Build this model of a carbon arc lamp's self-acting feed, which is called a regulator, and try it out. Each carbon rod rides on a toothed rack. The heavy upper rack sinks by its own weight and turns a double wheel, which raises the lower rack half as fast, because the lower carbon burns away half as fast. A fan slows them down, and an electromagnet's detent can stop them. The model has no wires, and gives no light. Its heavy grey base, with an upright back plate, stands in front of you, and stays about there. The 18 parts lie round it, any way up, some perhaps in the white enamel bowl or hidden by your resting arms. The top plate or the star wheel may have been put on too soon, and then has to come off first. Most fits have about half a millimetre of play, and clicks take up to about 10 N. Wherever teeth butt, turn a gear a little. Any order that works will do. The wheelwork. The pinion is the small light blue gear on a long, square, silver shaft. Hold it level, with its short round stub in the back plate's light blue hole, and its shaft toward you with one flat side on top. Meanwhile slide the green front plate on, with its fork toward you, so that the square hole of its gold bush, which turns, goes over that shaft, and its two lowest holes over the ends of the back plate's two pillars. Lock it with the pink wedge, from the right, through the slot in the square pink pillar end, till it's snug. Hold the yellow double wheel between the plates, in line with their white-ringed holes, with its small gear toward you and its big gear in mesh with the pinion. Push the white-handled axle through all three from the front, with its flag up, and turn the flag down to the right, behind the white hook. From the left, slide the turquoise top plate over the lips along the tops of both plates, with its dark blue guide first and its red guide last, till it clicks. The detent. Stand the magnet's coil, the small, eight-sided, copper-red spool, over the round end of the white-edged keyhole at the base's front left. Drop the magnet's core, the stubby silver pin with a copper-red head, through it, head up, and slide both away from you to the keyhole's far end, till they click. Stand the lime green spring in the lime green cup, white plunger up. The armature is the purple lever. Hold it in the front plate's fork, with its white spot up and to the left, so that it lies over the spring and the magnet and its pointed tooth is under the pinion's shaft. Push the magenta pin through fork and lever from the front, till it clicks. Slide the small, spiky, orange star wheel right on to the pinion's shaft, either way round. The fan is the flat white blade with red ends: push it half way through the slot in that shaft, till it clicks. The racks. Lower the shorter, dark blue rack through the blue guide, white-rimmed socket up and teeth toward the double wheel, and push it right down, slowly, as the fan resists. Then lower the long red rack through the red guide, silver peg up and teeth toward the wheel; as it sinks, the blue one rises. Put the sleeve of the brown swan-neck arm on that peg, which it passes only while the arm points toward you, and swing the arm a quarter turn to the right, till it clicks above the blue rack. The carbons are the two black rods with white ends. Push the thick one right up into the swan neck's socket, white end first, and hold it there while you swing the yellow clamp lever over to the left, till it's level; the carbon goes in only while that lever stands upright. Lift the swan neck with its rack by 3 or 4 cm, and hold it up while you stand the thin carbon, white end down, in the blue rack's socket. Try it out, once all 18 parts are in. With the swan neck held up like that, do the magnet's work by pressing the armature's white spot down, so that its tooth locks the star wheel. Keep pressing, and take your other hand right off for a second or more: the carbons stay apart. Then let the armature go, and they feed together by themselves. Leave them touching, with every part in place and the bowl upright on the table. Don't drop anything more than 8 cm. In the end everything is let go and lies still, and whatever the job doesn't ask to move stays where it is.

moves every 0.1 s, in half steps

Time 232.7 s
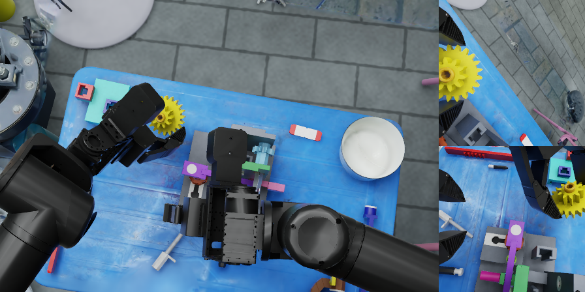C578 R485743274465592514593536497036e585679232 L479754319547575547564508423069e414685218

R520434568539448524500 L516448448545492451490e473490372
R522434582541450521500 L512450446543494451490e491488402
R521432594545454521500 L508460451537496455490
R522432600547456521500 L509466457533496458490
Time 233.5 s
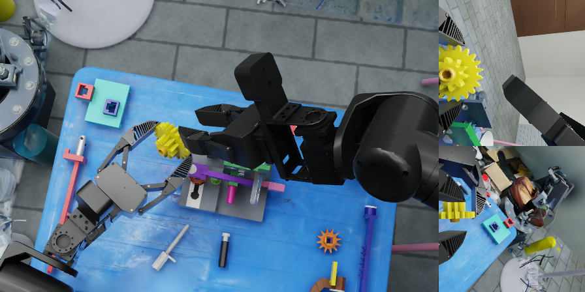C578 R488722305428564526560539570037e601661246 L484737306568514572572506431069e417686195

R483514506e480516502
R496504504e491510495
R502502502
hold
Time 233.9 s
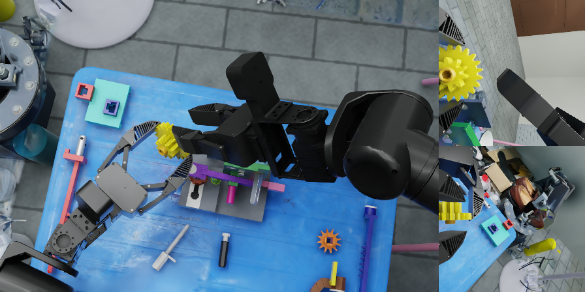C578 R486723306428564526560539570037e598663246 L485737305568514572572506431069e417686195

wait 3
R491514505
R479522509
R482518502
R486514502
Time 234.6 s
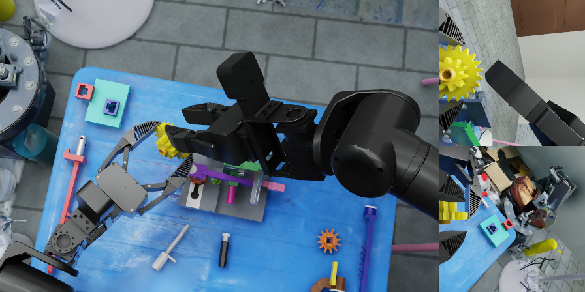C578 R483726307428564526560539570037e595665247 L485737305568514572572506431069e417686195

R487516506
R482514504500500502500
R488512503
R490512501
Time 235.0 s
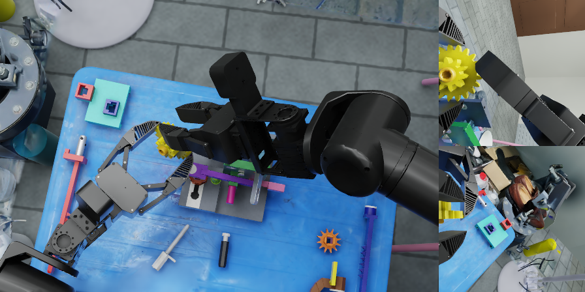C578 R481728308427564526560539570037e592666248 L485737305568513572572506431069e417686195

R488512501
R488510501
R492508501
R494504501500500500464
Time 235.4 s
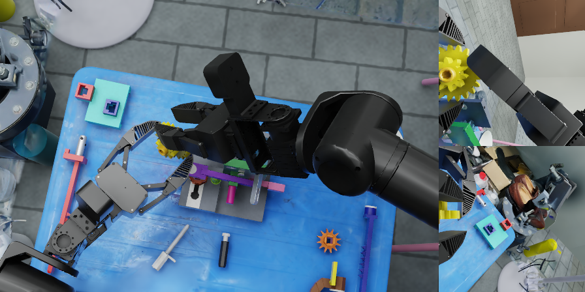C578 R479730308427564526560539570032e590667249 L485737306568513572572506431069e417686195

R496502500500500500464
R498502500500500500474
R502502502500500500490
R502502502500500500490
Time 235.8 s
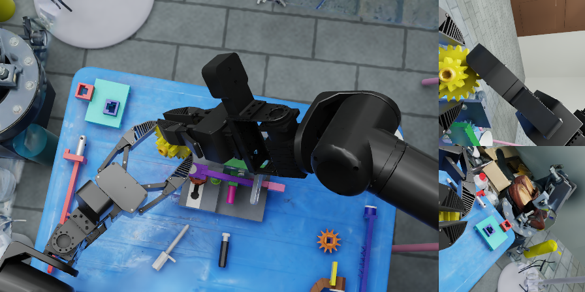C578 R478730308427564526559540570011e590668249 L485737306568514572572506431069e417686195

R502502502500500500490
L500498500500500500514
L500498500500500500514
L500498500502500500512
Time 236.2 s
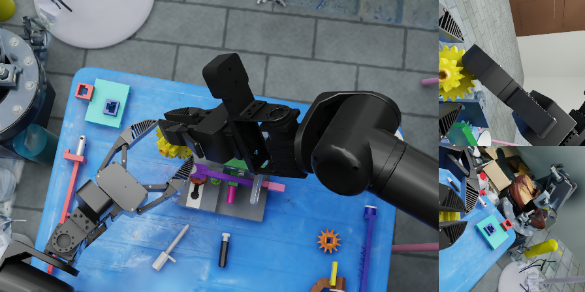C578 R478731308427564526559540570011e590668249 L485736306568513572572506431079e417686195

L498506498500500502506
L498508498
hold
hold
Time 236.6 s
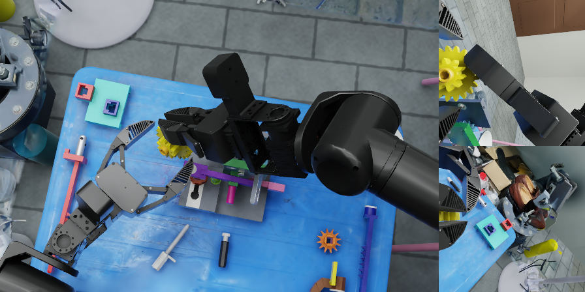C578 R478731308427564526559539570011e590668249 L485736306568513572572506431082e417685194

hold
L486498485
L472494469
L454506435494498503500
L447516406491498505500
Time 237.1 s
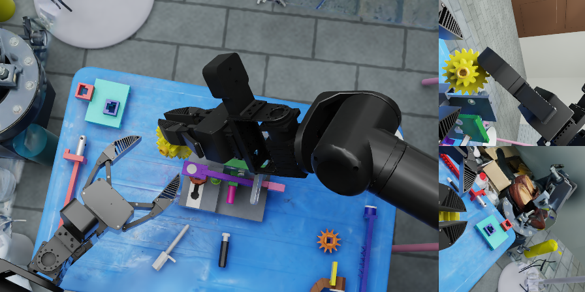C578 R478731308427564526559539570011e590667249 L478737296568516572572506431082e412681188

R502504500503496492490 L456538382483496510460
R504506500506492483490 L466552377477494513460
R500508498506488479490 L473558372477494513467
R500508496506488479490 L471558372477494513486
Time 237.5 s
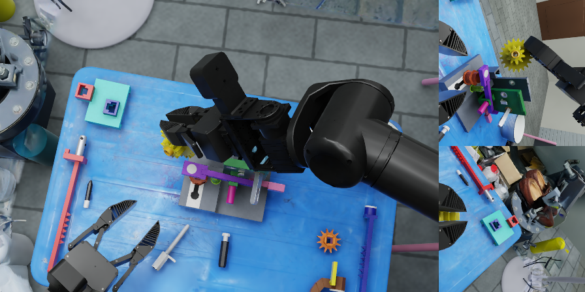C578 R479732308434571524559530575011e588665253 L471747272562532572575503434044e406672173

R502510500505488477490 L471558372477492513500
R504512500505486477490 L469556373478492515500
R502510500505486477490 L481560391477492513500
R506512499503486477490 L492564412479494512500
